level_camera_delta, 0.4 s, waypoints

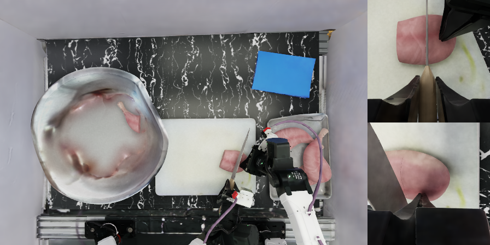R 221 795 -173, -28 96 9, 91 29 -30, 0. L 169 773 -241, 28 56 78, 95 -3 -31, 20. Camera 852, -1 100 -2, 100 1 0

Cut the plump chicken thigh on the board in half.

R501509503498501499500 L495540504496501507480
